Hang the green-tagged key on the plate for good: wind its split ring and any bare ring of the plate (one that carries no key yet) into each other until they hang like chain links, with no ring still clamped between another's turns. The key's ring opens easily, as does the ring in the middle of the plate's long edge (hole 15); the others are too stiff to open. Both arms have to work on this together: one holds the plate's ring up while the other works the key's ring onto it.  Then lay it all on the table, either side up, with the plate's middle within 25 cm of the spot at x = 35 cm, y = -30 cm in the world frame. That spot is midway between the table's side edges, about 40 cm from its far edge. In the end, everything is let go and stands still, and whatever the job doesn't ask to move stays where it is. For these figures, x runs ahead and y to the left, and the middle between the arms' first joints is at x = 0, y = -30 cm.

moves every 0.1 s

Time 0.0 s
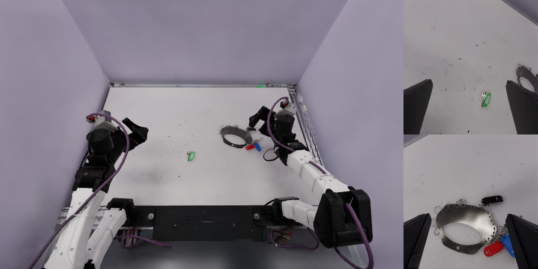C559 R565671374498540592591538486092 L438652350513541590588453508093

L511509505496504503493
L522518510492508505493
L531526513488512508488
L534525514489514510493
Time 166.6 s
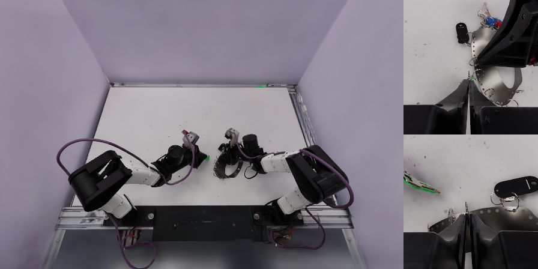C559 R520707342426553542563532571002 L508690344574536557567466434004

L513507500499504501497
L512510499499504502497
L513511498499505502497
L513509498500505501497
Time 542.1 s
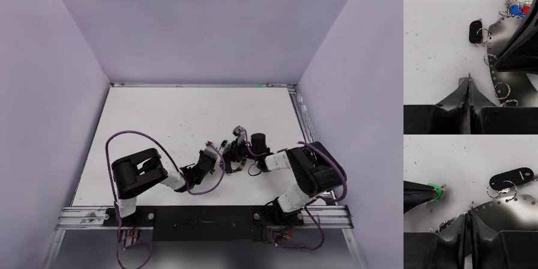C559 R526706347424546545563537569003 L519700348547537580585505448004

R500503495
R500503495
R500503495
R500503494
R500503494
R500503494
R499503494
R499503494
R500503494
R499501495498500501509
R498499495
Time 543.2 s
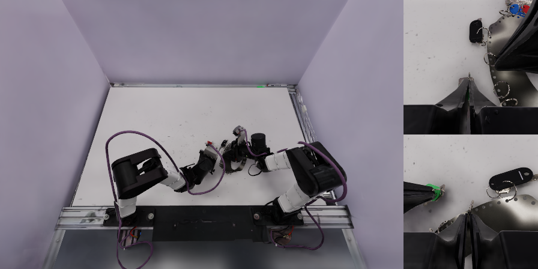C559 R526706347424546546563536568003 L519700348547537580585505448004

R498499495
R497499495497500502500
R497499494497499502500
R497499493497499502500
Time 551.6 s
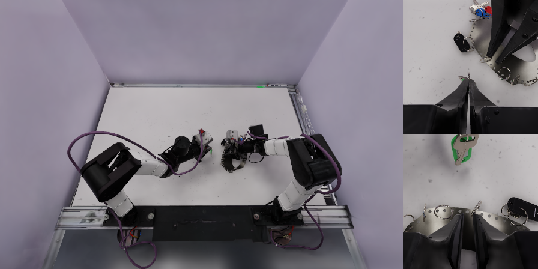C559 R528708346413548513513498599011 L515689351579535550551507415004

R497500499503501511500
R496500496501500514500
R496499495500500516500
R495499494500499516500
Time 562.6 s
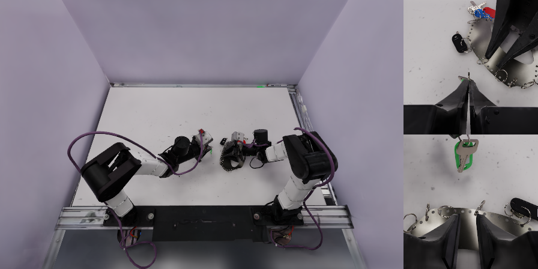C559 R527708345406532516516499599019 L515689351579535550551507415004

R499497501
R499497501
R499497501
R499497501
R499497501
R499497500
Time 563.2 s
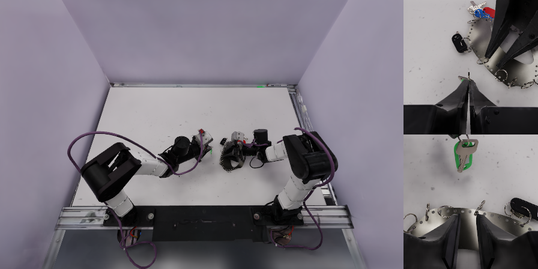C559 R527707345406532515516499599019 L515689351579535550551507415004

R499497500
R499497500
R499497500
R499495500
R500492501
R500492501
R499493502
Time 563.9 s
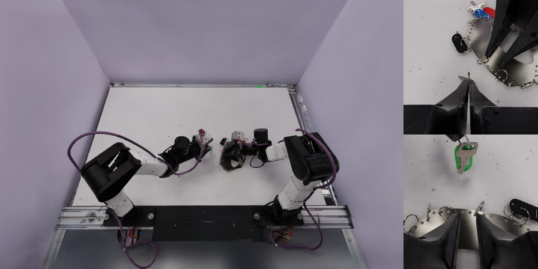C559 R527706345407532515516499599019 L515689351579535550551507415004

R499497502
R499500503
R499501503
R499501502
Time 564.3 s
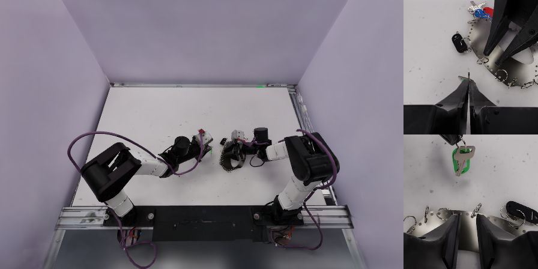C559 R527706346406532516516498599019 L515689351579535550551507415004

R500502500
R500503499
R500503499
R500503499
R500502499
hold
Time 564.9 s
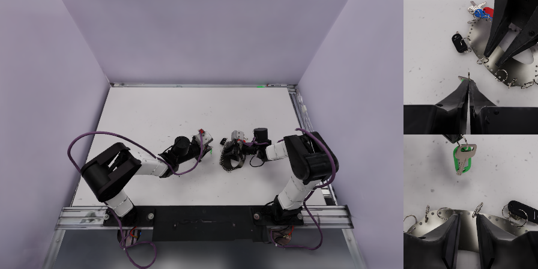C559 R527706345406532515515499599019 L515689351579535550551507415004

hold
hold
hold
hold
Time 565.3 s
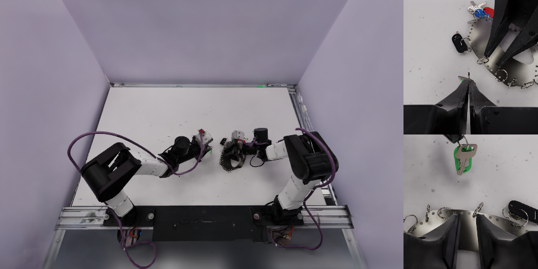C559 R527706345406531514515499599019 L515689351579535550551507415004

hold
hold
hold
hold
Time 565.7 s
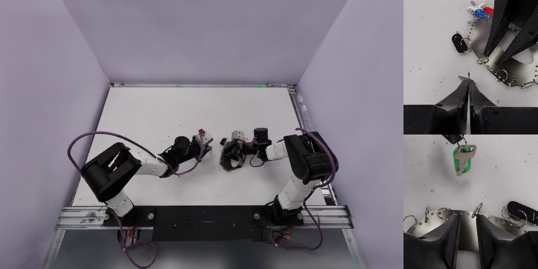C559 R527706346406531515515498599019 L515689351579535550551507415004

R500501504
R500501506
R499502507
R498502505
R497504501
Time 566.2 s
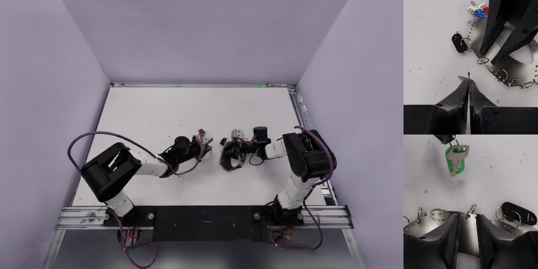C559 R527707348406531515515498599019 L515689351579535550551507415004

R496504499
R497503499
R498502499
R499502498
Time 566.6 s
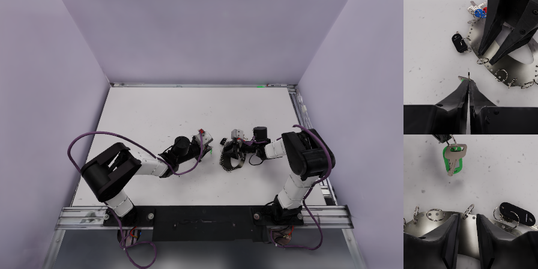C559 R526707349406530515515497599019 L515689351579535550551507415004

R499502498
R498502497
R499502497
R499502497
R499502497
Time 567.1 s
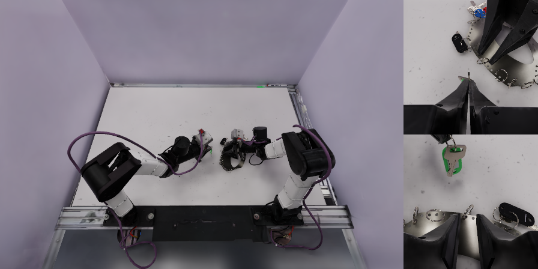C559 R526707349406530515515497599019 L515689351579535550551507415004

R499502497
R500502498
R501502499
R501502499
R501502499
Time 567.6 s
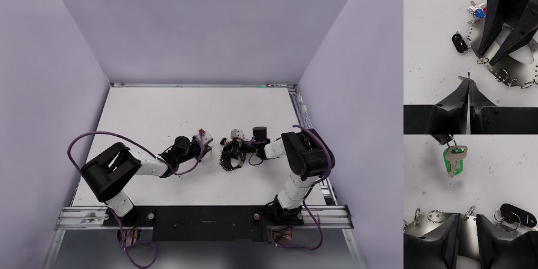C559 R526707348406530515515498599019 L515689351579535550551507415004

R501502499
R501502499
hold
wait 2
R500501499500500500495
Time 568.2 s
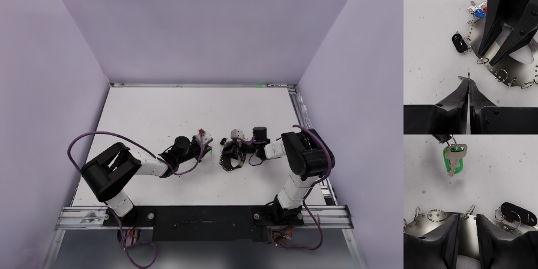C559 R526707348406531515515498599019 L515689351579535550551507415004

R500500499500500500495
hold
hold
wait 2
R500500500500500500495
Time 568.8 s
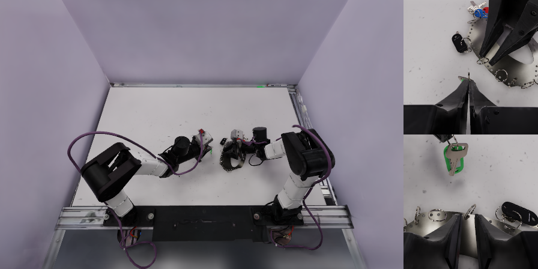C559 R526707348406531515516498599014 L515689351579535550551507415004

R500500500500500500495
hold
hold
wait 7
R500500500500500500495
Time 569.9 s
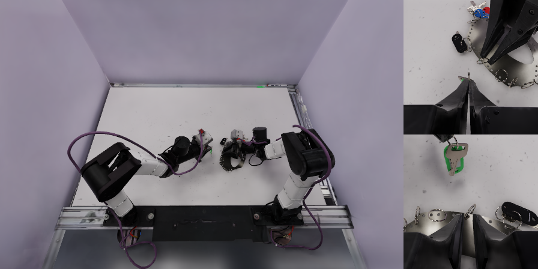C559 R526708348406531515516498599009 L515689351579535550551507415004

R500500500500500500495
hold
hold
hold
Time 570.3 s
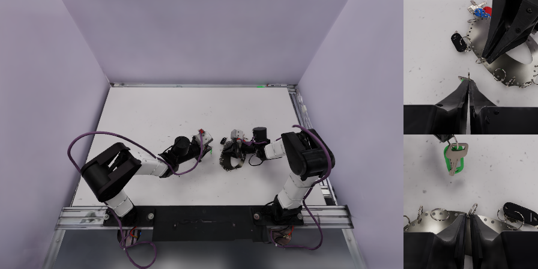C559 R526708348406531515516498599003 L515689351579535550551507415004

hold
R500500501500500500496
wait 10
R500499500500500500514
R500499500500500500507
R500498500500500500509
hold
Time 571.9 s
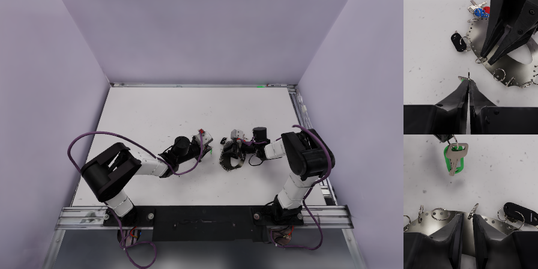C559 R526708348406531515515498599011 L515689351579535550551507415004

R500498500500507500500
R499498500500513499500
R499499500500518499500
R499499500499522498500
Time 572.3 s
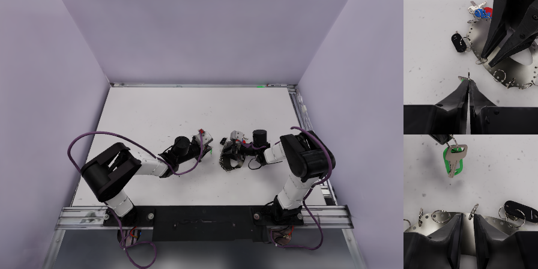C559 R525708347408531523524497597012 L515689351579535550551507415004

R501499503498524499500
R502499504498526499500
R503499505498526499500
R504499505498527499500
